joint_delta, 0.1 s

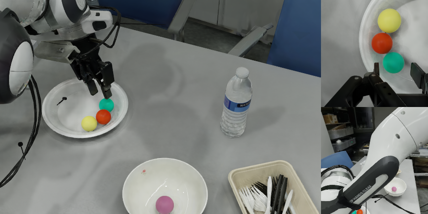R joints 22 56 8 -70 -26 113 41, 656 268 67, -3 -32 -95, 1 95 -32, 52. Camera 105 -353 835, 56 43 -71, 61 -79 0

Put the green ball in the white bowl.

R496515495498498529501499
